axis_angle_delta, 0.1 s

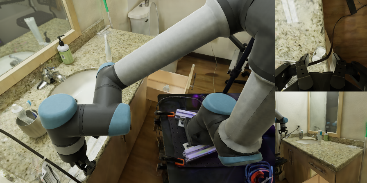R -193 513 70, -12 8 -99, -47 -88 -1, 52. Camera -353 322 618, 67 -1 -74, -1 -100 0

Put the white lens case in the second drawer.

position: -0.2 -0.1 -0.2; rotation: -0.69 -0.19 -0.70 1.1; gripper: 5.2
